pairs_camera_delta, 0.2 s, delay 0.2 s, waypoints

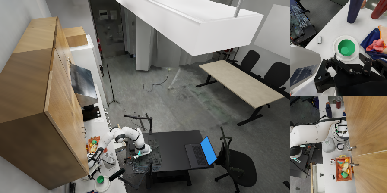R -566 962 1749, 47 82 34, -54 57 -62, 88. Camera 2001, 0 -74 -67

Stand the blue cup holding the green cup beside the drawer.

position x=+6 y=+10 z=+2 rotation rx=-0.2 ry=+0.1 rz=-0.1 grip=+1
